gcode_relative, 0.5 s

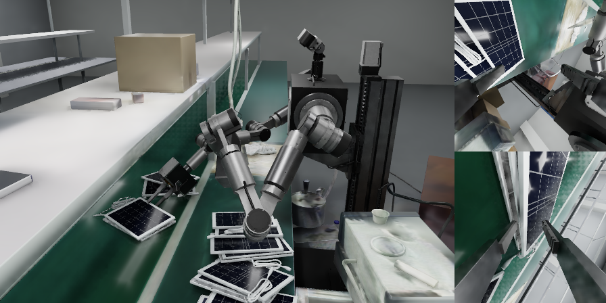R 581 172 45, 64 47 -61, 31 57 76, 40. L 239 254 214, -24 -68 -70, 2 -72 69, 88. Camera 122 1425 728, 13 -93 -34, -99 -14 0

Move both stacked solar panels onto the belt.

T1 G91 G1 X-50.1 Y-35.9 Z59.2 A0.0 B0.0 C0.0 S39.8
T2 G91 G1 X0.0 Y0.0 Z0.0 A0.0 B0.0 C0.0 S88.0
